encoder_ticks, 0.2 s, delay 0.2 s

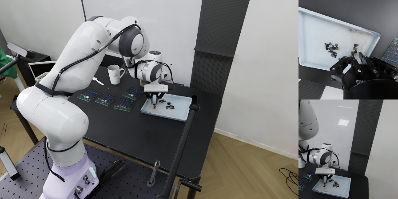R joints -13 51 7 -99 -9 150 -22, 645 -73 36, 1 0 -100, -36 93 0, 26. Camera -285 -437 862, 71 31 -63, 39 -92 -1
1902,2631,2122,925,1948,3751,1793,26

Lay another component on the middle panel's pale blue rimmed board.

1904,2643,2121,943,1947,3737,1793,27
